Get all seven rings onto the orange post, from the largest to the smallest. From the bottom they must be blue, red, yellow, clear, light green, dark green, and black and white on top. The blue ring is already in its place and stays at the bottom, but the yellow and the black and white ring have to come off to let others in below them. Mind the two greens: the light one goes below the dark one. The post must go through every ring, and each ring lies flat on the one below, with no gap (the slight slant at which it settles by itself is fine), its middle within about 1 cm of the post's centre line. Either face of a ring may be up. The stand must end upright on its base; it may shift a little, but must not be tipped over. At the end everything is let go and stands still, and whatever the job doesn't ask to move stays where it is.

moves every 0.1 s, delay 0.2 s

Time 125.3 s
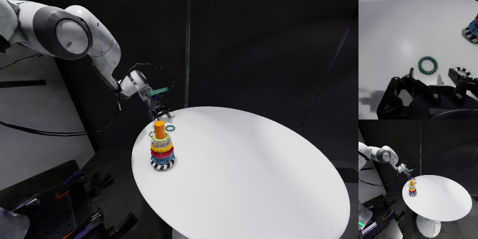C528 R479597418557570458441499419088e416488347

R518525492
R514524497502498500500
R510519502502498499500
R507514506502497499500
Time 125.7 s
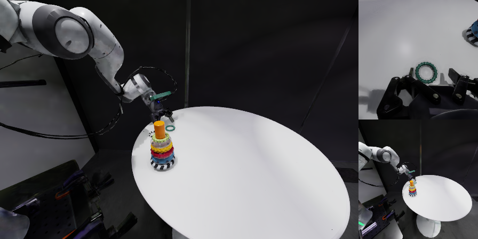C528 R483602413556570456440498420088e418488346

R506511508503497498500
R506509509503497498500
R506508508503498498500
R506508508502498498500
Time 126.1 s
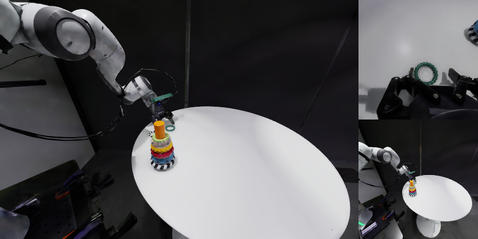C528 R484604412555571456440497420088e418489346

R505508506502499498500
R504507505
R503505504
R502502503
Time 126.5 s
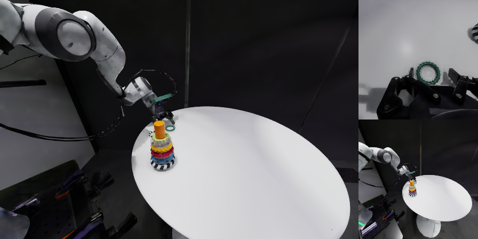C528 R485605413557570458442499419088e418489347

R501499503
R501498503
R500499502
hold
